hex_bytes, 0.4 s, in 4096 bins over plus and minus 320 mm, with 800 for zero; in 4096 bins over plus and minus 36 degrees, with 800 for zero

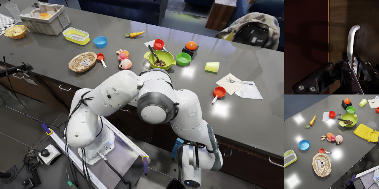R 326 898 279, 31 50 81, 18 -87 47, 15. Camera 796, 0 83 55, 100 0 0

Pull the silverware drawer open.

7FF7AB76A8077F4807FFF
